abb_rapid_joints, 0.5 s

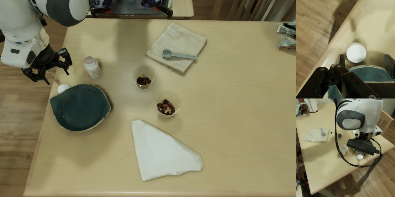R joints -1 30 -20 -111 14 139 -63, 581 -225 78, 0 -2 -100, -56 83 -2, 66. Camera 946 76 641, -45 2 -89, 1 100 2
MoveAbsJ [-1.3,30.0,-20.4,-111.2,14.3,139.4,-63.0], vmax, fine, tool0;
g_MoveTo 65.7;

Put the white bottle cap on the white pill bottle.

MoveAbsJ [-2.6,31.5,-19.6,-107.7,15.2,136.5,-64.8], vmax, fine, tool0;
g_MoveTo 65.9;
